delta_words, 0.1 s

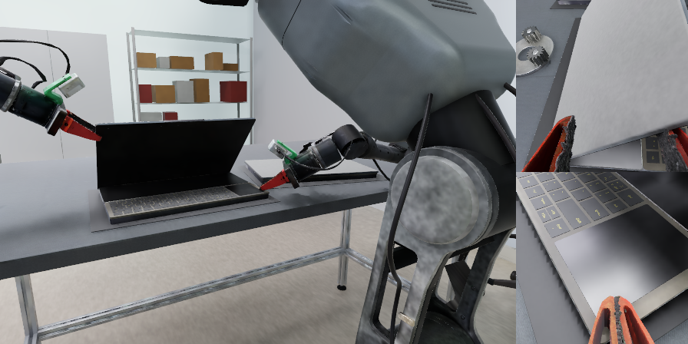R 20 227 797, -87 49 3, 4 0 100, 0. L -347 86 712, 66 50 55, 53 21 -82, 45. Camera 254, 0 23 97, 100 0 0

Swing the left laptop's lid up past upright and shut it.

R right 6 down 13 away 5 cw 1 tipright 2 L left 6 up 6 away 14 tipaway 0 close 13
